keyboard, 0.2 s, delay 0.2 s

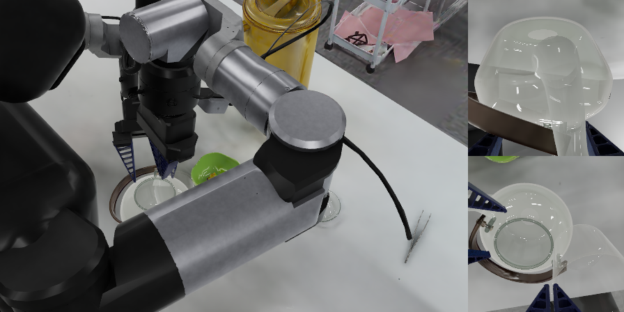R -114 757 579, -8 100 -5, 57 0 -82, 5. L -147 850 643, 12 50 -86, 99 -1 14, 67. Camera 946, 0 78 63, 100 0 0

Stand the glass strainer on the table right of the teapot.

R> d16 f6 s24 q5 x5 L> x1
